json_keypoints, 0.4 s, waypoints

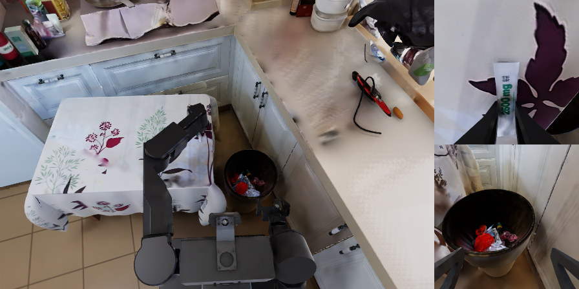R 286 -231 -77, 94 2 -34, 3 -100 1, 99. L 610 96 13, 0 0 -100, 37 -93 0, 18. Camera -103 35 1054, 52 -2 -85, -3 -100 1
{"right": {"points": [172.8, -233.4, -35.9, 284.2, -171.5, -77.3, 287.2, -290.7, -75.7]}, "left": {"points": [610.2, 96.0, 132.6, 616.8, 78.4, 12.6, 602.5, 114.0, 12.7]}}

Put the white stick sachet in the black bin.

{"right": {"points": [172.7, -233.2, -36.0, 284.0, -171.3, -77.6, 287.1, -290.5, -75.9]}, "left": {"points": [605.6, 86.7, 188.9, 612.6, 71.7, 68.8, 599.8, 102.8, 68.9]}}
